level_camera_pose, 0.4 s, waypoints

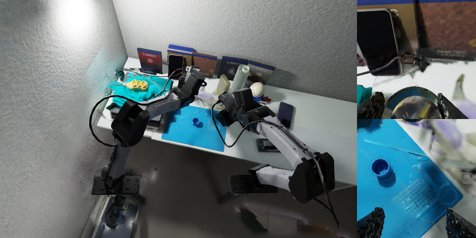R 200 802 451, -34 81 48, 81 0 59, 59. L 52 796 641, 5 48 88, 98 12 -13, 50. Camera 946, 0 88 47, 100 0 0
R550701363466581548581500559059 L513699410505548588598512487050

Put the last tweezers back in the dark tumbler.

L509683393505548588598513488056
